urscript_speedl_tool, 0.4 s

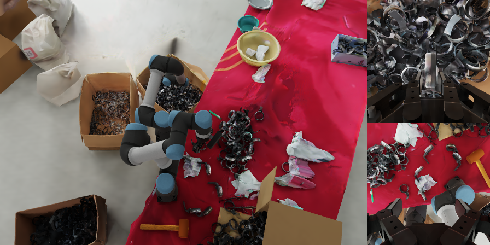R 89 1405 592, 4 100 -2, -61 1 -79, 85. L -129 2333 1602, 0 100 0, 7 0 -100, 27. Camera 2726, -1 89 46, 100 1 0

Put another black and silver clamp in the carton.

speedl(in_tool([0.000, 0.000, 0.000, 0.00, 0.00, 0.00]), a=5) # right
rq_move(0) # right
speedl(in_tool([0.001, -0.002, -0.002, -0.01, 0.00, 0.00]), a=5) # left
rq_move(91) # left
